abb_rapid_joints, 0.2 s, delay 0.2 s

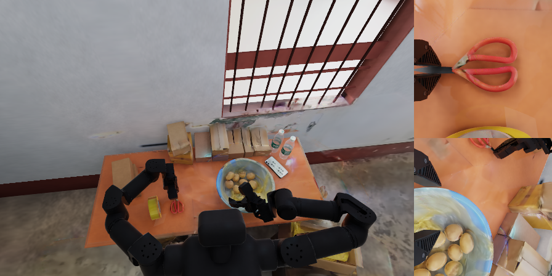R joints -101 -85 113 -159 -109 28 -47, 310 -126 197, 52 37 -77, 58 -82 0, 68. L joints -70 48 -84 -85 -26 -44 -76, 415 228 31, 0 0 -100, -10 99 0, 11. Camera -80 41 1336, 56 -3 -83, -7 -100 -1
T_ROB_R: MoveAbsJ [-100.9,-85.2,113.4,-158.8,-109.4,28.5,-46.7], vmax, fine, tool0;
T_ROB_R: g_MoveTo 67.9;
T_ROB_L: MoveAbsJ [-70.5,48.5,-84.1,-85.3,-26.0,-43.8,-75.5], vmax, fine, tool0;
T_ROB_L: g_MoveTo 11.3;

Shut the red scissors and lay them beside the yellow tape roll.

T_ROB_R: g_MoveTo 68.7;
T_ROB_L: MoveAbsJ [-70.2,47.8,-84.5,-82.5,-28.2,-46.0,-73.0], vmax, fine, tool0;
T_ROB_L: g_MoveTo 0.0;
